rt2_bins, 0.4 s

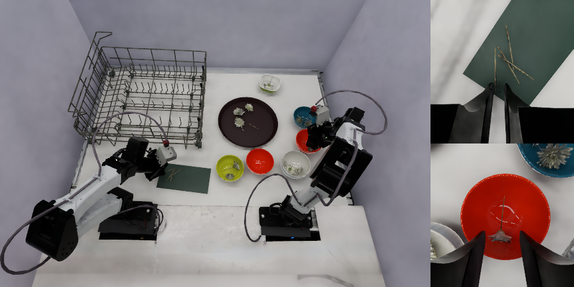R 305 -430 80, 49 28 -82, 49 -87 -1, 45. L 159 181 40, 32 -57 -76, -87 -50 2, 13. Camera -199 -21 976, 47 0 -88, 4 -100 2

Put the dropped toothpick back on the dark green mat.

0 141 157 140 130 124 145 178 128 128 128 128 128 128 218
